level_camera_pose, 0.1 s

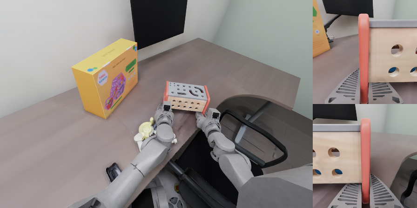R 334 597 508, 9 40 91, 100 0 -10, 20. L 105 593 536, 9 39 92, 99 0 -10, 21. Base. Head -12 48. Camera 625, 7 74 67, 100 -9 0
R584649377509540591600500490020 L526648384509539592599500490021 B500500500 E500500

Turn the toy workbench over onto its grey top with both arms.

R585649377510539591599500490000 L526649384509539591599500490000
